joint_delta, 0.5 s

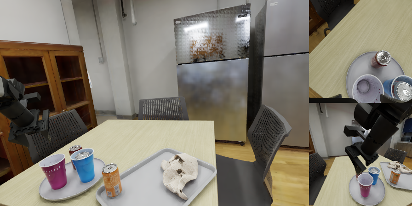R joints 33 112 96 -35 7 2, 421 246 209, 59 22 -78, 45 -89 8, 73. Camera -37 -338 453, 94 23 -23, 21 -97 -11

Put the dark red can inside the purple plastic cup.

R381724739441428483501
